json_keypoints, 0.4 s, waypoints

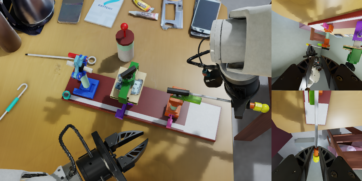R 379 -198 171, -5 -32 -94, 99 -14 -1, 12. L 267 47 159, 62 -79 -7, 77 62 -15, 29. Camera 92 42 834, 40 4 -91, 11 -99 0
{"right": {"points": [385.7, -158.8, 284.4, 363.1, -195.4, 171.2, 395.0, -199.8, 170.9]}, "left": {"points": [192.7, 141.0, 167.0, 285.5, 62.0, 155.2, 247.7, 31.7, 162.6]}}

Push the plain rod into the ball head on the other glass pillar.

{"right": {"points": [387.7, -150.9, 285.5, 372.2, -191.1, 173.1, 392.0, -193.7, 173.1]}, "left": {"points": [192.8, 141.0, 167.0, 285.5, 61.8, 155.4, 247.9, 31.7, 162.8]}}
